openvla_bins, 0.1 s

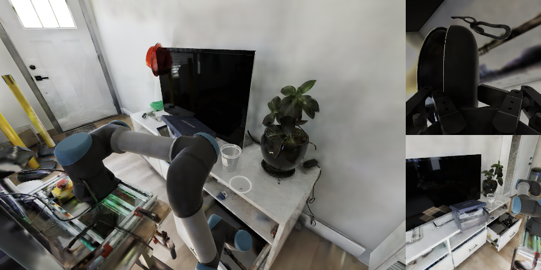R 108 591 915, -21 52 82, 20 85 -49, 4. Camera 1200, -5 -85 -52

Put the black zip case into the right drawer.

128 128 128 128 128 128 1
